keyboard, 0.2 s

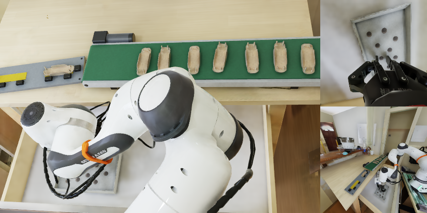R -442 1037 419, 0 100 0, -35 -1 -94, 32. Camera 848, -15 85 50, 98 17 0

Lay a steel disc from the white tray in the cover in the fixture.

> f3 s1 x1
